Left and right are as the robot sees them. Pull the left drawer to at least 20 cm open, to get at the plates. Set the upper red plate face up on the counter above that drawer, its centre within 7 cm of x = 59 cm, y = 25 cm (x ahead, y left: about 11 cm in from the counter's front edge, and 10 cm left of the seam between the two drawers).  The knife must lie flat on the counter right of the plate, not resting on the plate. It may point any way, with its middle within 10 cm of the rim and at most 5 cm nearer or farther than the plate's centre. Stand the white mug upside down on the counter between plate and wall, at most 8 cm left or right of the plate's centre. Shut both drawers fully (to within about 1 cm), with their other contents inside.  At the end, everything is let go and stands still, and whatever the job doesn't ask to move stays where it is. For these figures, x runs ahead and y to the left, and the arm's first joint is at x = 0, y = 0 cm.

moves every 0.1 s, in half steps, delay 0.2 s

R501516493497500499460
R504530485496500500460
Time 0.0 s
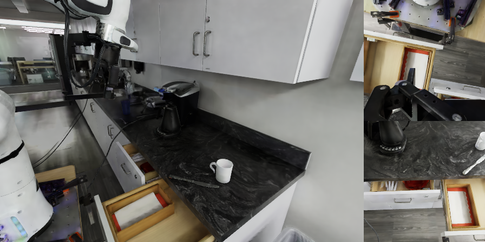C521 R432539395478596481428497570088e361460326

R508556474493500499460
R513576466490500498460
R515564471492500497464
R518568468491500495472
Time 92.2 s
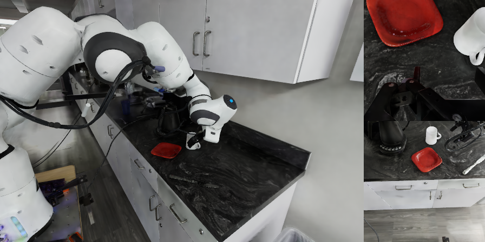C521 R518613454468580550571485569071e458496361

R484504426479476472483
R482504422478474471492e455444512
R482506418475472470500
R487504433479474472500
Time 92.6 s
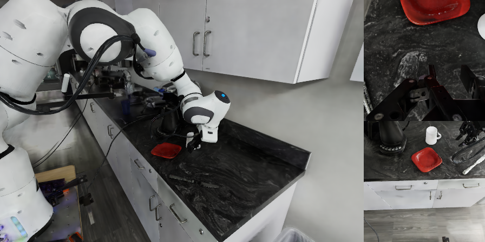C521 R515615442475588539563485576040e453488360

R486504430477472473500
R485504423474468472500
R489502437476472476500
R488502440477472478500
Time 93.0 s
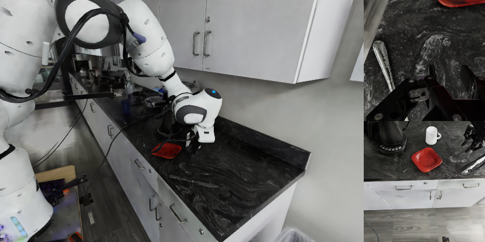C521 R513617433481594529556486582040e448483360

R490500445479472479500
R492500449479474479500
R496498462484478483500
R498496470485480487500
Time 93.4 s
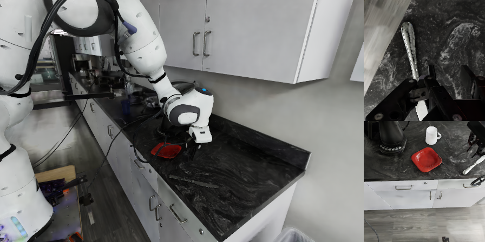C521 R511619420489598515544491589040e443478362

R501494478486484489500
R502494481488484488500
R504496485489486490500
R504496489489488490500
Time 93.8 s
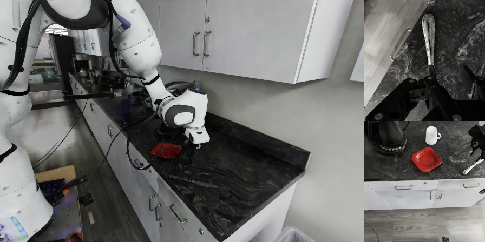C521 R509620414493599508538495593040e441475362

R505494498492490493500
R506494499492492493500
R507494497492490493500
R508496494491490491500
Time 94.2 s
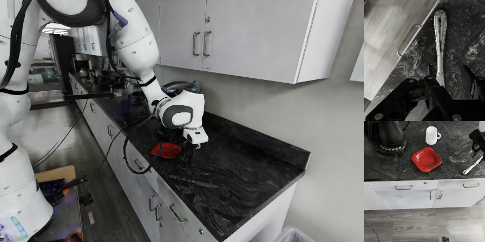C521 R508621411496600505534497594040e439474363

R508494499492492493500
R509494505495494494500
R509492511496494495500
R510492513496494495500
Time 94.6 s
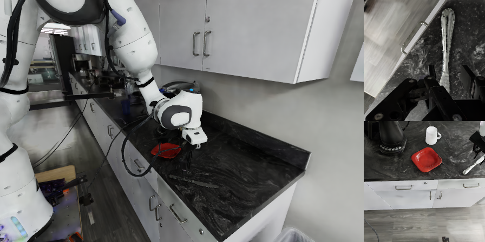C521 R508621408497600502532499595040e439474363

R512492512496494495500
R512492512496494495500
R511494510498496496500
R510496508
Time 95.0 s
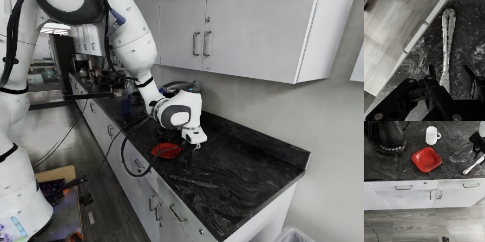C521 R508621408498600501531500595040e438473364

R509498505
R508500503
R504502500
R501504502
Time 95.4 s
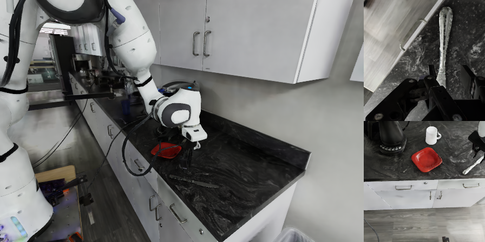C521 R509620410500600501530500595040e438473364

R498506501
R498506501
R498506501
R498506501
R498504501
hold
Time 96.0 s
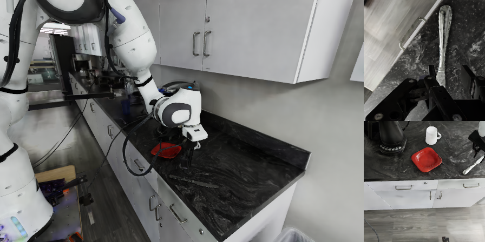C521 R509620410500600501530499595040e438473364

hold
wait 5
R498514501498500501494
R499530503498500501494
R499546503498502501495
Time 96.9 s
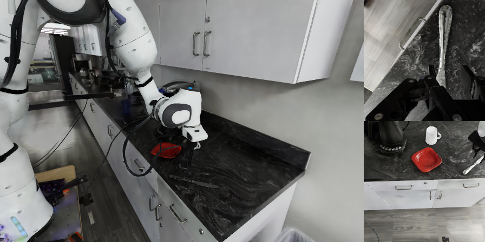C521 R509620410500600501530500595040e438474364

R501554502
R505552502
R508538503
R510530502
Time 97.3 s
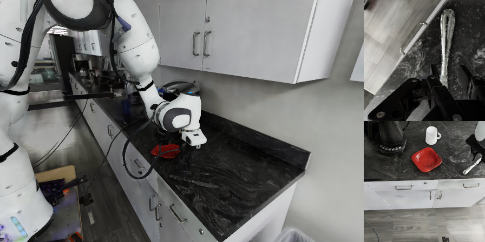C521 R507626410498600499530501595034e441476366

R510524502
R510522502
R509518500
R509518500
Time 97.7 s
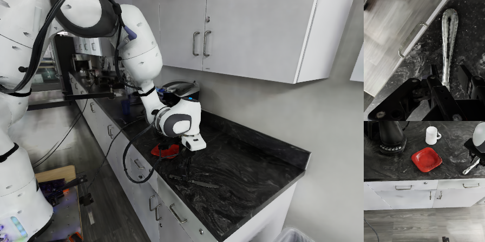C521 R507630410497600499531502595034e443479367

R509520500
R509520500
R507518501
R507512501
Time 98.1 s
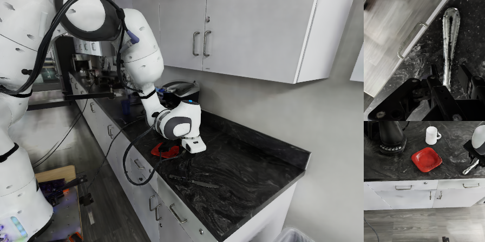C521 R508633410497600499531502595034e445481367

R507508501
R509504500
R509502500
R509500500
